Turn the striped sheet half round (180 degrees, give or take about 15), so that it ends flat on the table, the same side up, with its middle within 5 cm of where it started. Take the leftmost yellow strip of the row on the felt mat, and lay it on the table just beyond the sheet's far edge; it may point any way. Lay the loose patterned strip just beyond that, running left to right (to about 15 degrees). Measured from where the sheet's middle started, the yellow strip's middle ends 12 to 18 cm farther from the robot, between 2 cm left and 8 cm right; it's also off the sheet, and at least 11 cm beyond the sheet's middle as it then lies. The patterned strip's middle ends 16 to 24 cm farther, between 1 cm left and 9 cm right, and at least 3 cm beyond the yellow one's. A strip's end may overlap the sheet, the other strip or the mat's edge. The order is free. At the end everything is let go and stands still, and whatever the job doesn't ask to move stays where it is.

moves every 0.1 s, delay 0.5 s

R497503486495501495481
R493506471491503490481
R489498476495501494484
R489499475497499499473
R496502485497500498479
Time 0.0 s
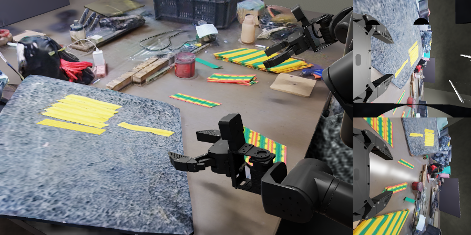C535 R579644544422560520527504596108e681628475 L501645426426528562565502576108e615618332

R497500491496501495484e518481556
R497501486493503490493e508478579
R500497486493504489500e512473582
R501493472489505486481e516461593
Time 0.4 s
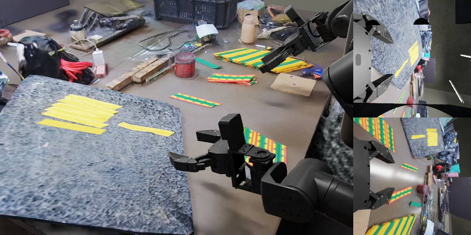C535 R577646534429568516531510595086e676630481 L501645426426528562565502576108e615618332

R502490462485507483481e516450601
R509491464484508483485e513451591
R518503458480511476477e502453585
R522513455478512471481e491456578
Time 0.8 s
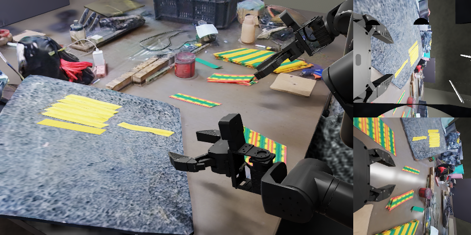C535 R573651530432572513530512594070e678628487 L501645426426528562565502576108e615618332

R524518462481510472486e488463563
R524525464487509472495e482471550
R513524465495507478500e474486532
R502516468498503487500
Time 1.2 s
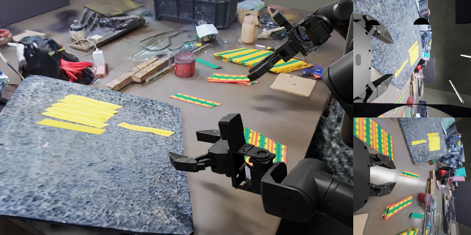C535 R567647521433573509531516594048e680621505 L501645426426528562565502576108e615618332

R499514467498502490500
R499516467498504489500e468496517
R499515467498503490500e467479531
R502515474500503489500
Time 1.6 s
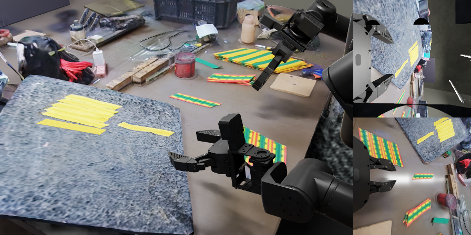C535 R573654507460592503550519585035e674613522 L501645426426528562565502576108e615618332

R501515473500503489500
R501514475500502489500e451477522
R501508487501501494500e467482514
R499506491501501496500
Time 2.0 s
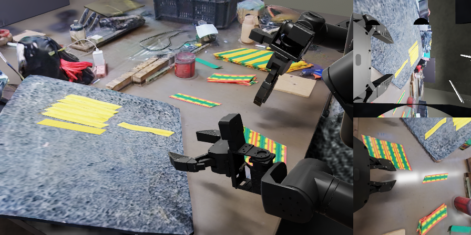C535 R572660494474597501557514581035e661611528 L501645426426528562565502576108e615618332

R500507487500502495500
R499507486499502495500e473492503
R499505490500501496500
R499504493501500497500
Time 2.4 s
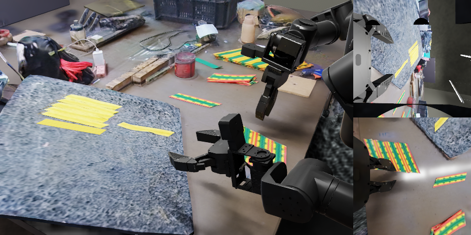C535 R573665485487599501562507578035e646604537 L501645426426528562565502576108e615618332

R500504492500501497500
R500504494500501497500
R500503495e486491502
R500503495500501498500e486490503
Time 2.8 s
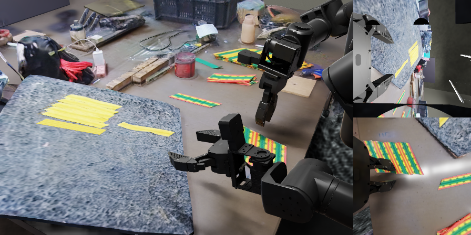C535 R573668480494600501565503576035e638601538 L501645426426528562565502576108e615618332

R500502495500501498500
R499502497
hold
Re494493503
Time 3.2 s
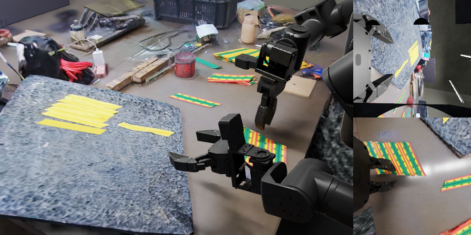C535 R573670477498600500566501575035e633600537 L501645426426528562565502576108e615618332

Re494493503
hold
hold
hold
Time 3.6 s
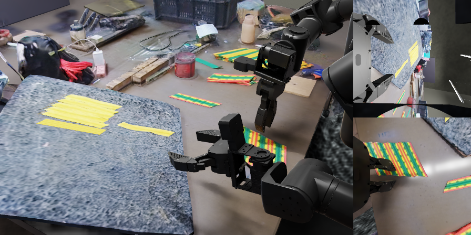C535 R573670476499600500566500575035e629598538 L501645426426528562565502576108e615618332

hold
R500502498
R500505498
R500506498
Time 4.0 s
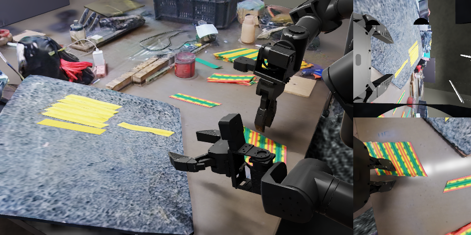C535 R573670476500600500566500575035e628597538 L501645426426528562565502576108e615618332

R500507499500501499500e489488503
R500507499e487485504
R498505503
R499506501501501500500
R500506500
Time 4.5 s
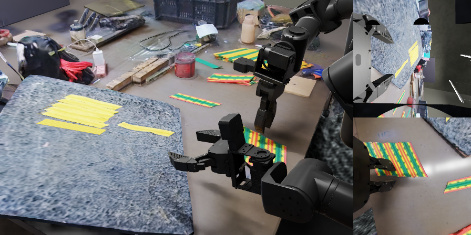C535 R573672476499600500566500575035e627596538 L501645426426528562565502576108e615618332

R501506500e492490502
R501507500e490487503
R499506503
R500506501
